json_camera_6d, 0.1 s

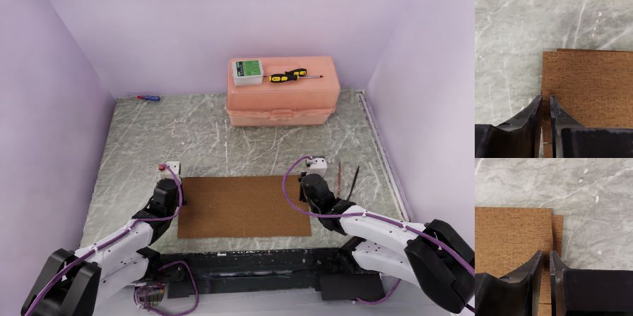R 238 98 892, -1 -42 91, 100 -5 -1, 8. L -209 113 896, 0 -43 90, 100 -3 -1, 9. Camera 875, -2 -48 -88
{"right": {"position": [0.238, 0.098, 0.892], "rotation": [-0.049, -0.906, -0.421, 0.999, -0.050, -0.009], "gripper": 0.008}, "left": {"position": [-0.209, 0.113, 0.896], "rotation": [-0.035, -0.904, -0.425, 0.999, -0.034, -0.011], "gripper": 0.009}}

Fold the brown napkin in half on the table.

{"right": {"position": [0.238, 0.096, 0.892], "rotation": [-0.049, -0.902, -0.429, 0.999, -0.049, -0.011], "gripper": 0.035}, "left": {"position": [-0.211, 0.113, 0.896], "rotation": [-0.033, -0.905, -0.425, 0.999, -0.032, -0.009], "gripper": 0.035}}
